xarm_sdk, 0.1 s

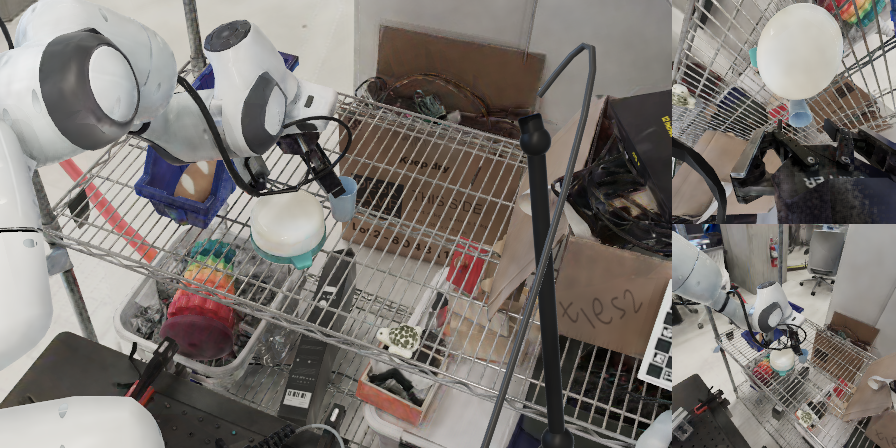R 734 86 97, 31 -27 -91, 64 76 0, 74. Camera -176 -396 1079, 61 32 -73, 45 -89 -1
arm.set_servo_cartesian([733.7, 85.6, 96.6, -179.9, 24.3, 139.9])
arm.set_gripper_position(715)

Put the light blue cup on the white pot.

arm.set_servo_cartesian([733.0, 85.0, 99.6, -179.9, 24.0, 140.4])
arm.set_gripper_position(713)
